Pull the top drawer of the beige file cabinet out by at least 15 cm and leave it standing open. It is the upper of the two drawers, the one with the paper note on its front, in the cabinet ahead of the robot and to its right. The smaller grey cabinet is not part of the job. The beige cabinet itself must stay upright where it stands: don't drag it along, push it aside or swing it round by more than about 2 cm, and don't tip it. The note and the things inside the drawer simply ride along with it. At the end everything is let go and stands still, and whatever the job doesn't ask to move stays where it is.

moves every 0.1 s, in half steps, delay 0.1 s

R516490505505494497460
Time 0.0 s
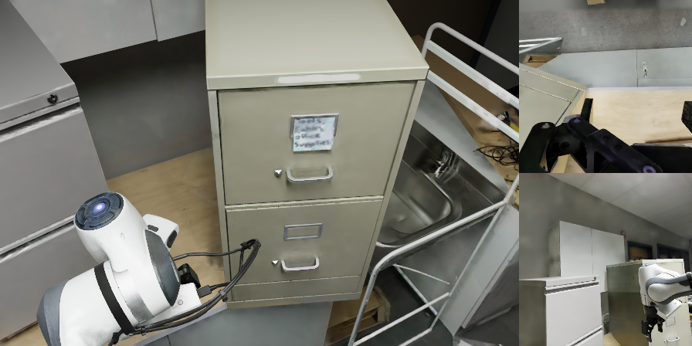C545 R453706363511598513408515464083e498635245

R533480507508486493460
R560462513516476489460
R580448517522468486467
R598438519527462483477
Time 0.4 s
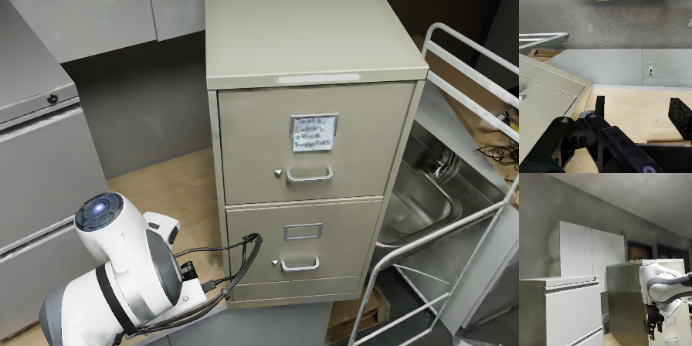C545 R458702365515597518412522458054e499636243

R604436518530458483485
R606436517531456482495
R606438517530456481500
R606440517530454481500
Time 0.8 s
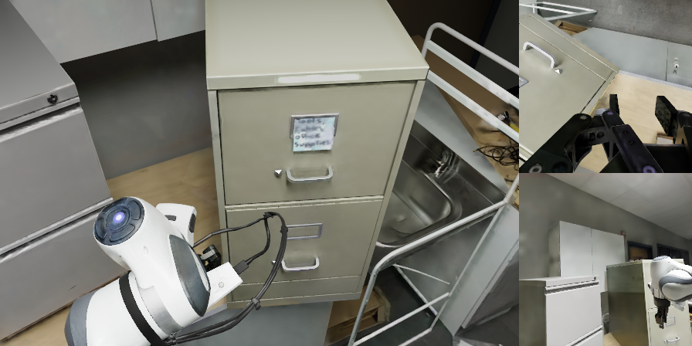C545 R472692369519592534424536446040e504642234

R603440520530454481500
R601442521530454481500
R599442522530454481500
R599442525529454479500
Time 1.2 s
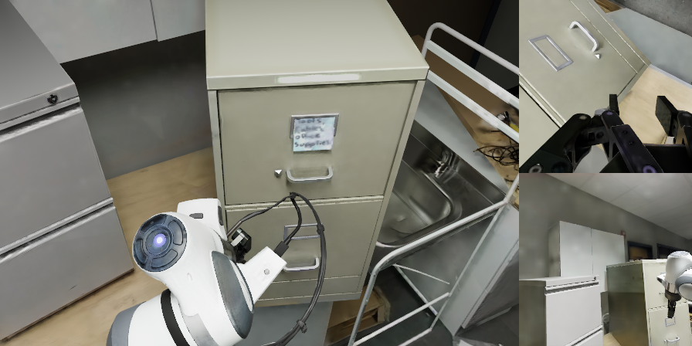C545 R487683373518584551441550437040e510650226

R597442526529454479500
R594440530529454479500
R591440532529454479500
R583444534529456479500
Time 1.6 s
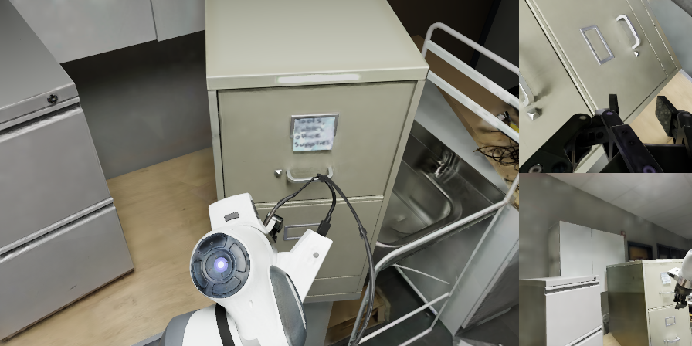C545 R502674378514575565460565435040e516657222

R575446536528458480500
R553458530522464486500
R548456537522464486500
R550450545521464484500
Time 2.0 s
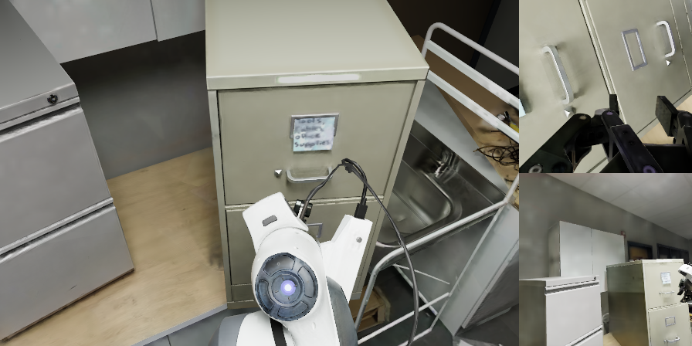C545 R513668382508566575477574437040e522662221

R547452543520468487500
R542458547518472488500
R535462547516474489500
R530466545516476489500
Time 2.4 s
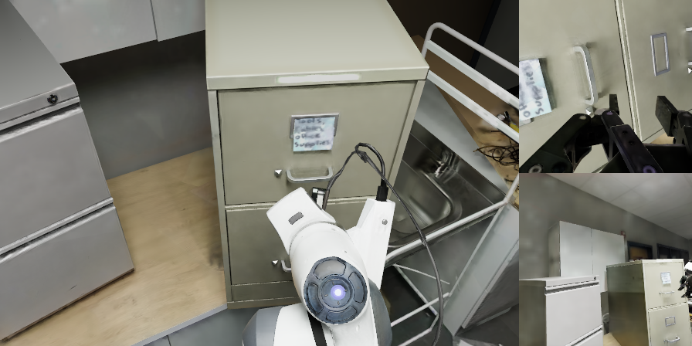C545 R520663388501559581490581442040e529665224

R526470543515480489500
R519476535511484491500
R515480531510486492500
R511482528508488493500
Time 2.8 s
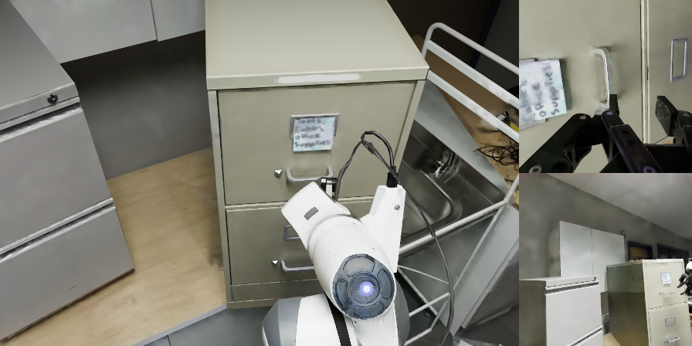C545 R522661392496555584497584445040e534666227

R509484529508490493500
R508486530508490493500
R509488532508490493500
R510488534508490493500
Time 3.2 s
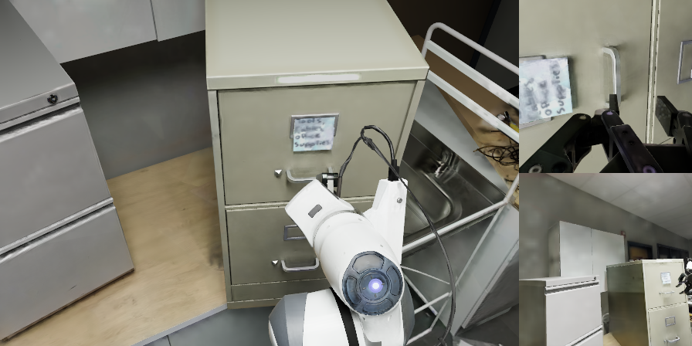C545 R522660394494553585501585447040e536666229

R509488529506492494500
R508488523504494495500
R508490518504496495500
R509490516
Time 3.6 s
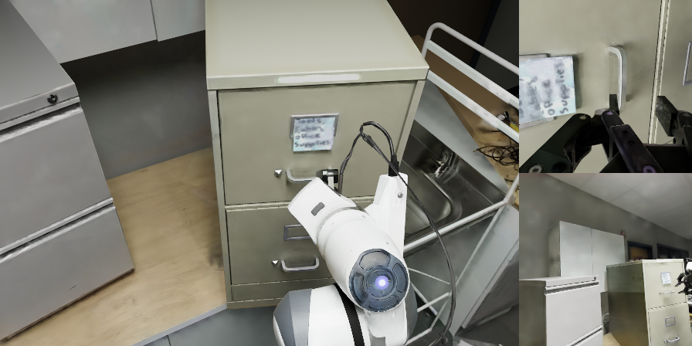C545 R522659396492552585503586449040e538667231

R510492513
R510492513
R507494512
R505496509
